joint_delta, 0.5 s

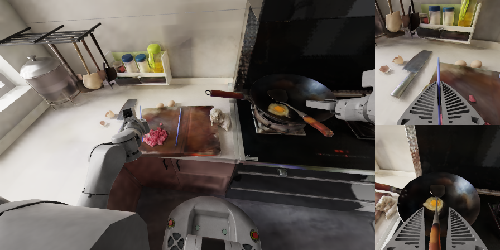R joints -84 -56 43 -137 87 -59 -21, 509 -349 257, 78 13 -61, 17 -99 0, 53. L joints 74 14 -9 -134 -40 50 39, 515 387 103, 76 32 -56, 39 -92 0, 4. Base. Head 9 51. Camera 46 33 663, 63 15 -77, 13 -99 -9

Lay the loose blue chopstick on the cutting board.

R500500500500500500500502 L485497573491536512490496
